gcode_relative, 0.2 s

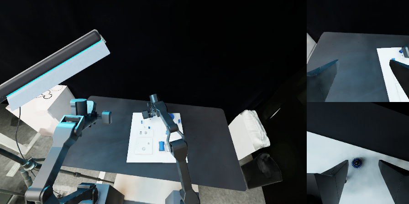R 549 -33 51, 46 18 -87, 37 -93 0, 50. L 352 253 287, 78 1 -63, 2 -100 0, 86. Camera -44 -67 861, 66 4 -75, 7 -100 1

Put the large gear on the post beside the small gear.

T1 G91 G1 X0.4 Y-9.0 Z4.5 A0.0 B0.3 C-0.8 S50.0
